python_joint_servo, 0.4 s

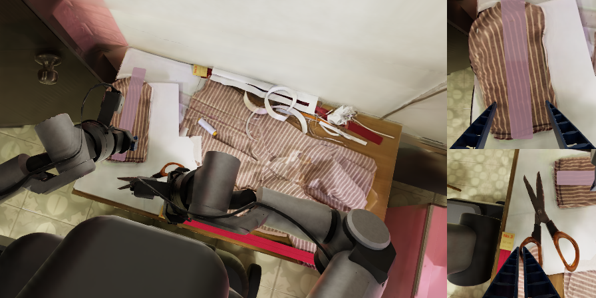R joints -49 -34 67 -122 124 -75 79, 175 55 102, -14 41 -90, 98 19 -6, 5. L joints -4 46 -29 -129 -157 -82 -140, 289 233 51, 34 1 -94, 6 -100 1, 71. Camera 180 -80 1006, 16 5 -99, 29 -96 0
right.servo_j([-0.847, -0.595, 1.168, -2.129, 2.161, -1.306, 1.385])
right.gripper.move(0.005)
left.servo_j([-0.062, 0.808, -0.502, -2.252, -2.743, -1.438, -2.443])
left.gripper.move(0.071)

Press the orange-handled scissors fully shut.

right.gripper.move(0.000)
left.servo_j([0.119, 1.026, -0.342, -2.444, -2.553, -1.201, -2.278])
left.gripper.move(0.072)
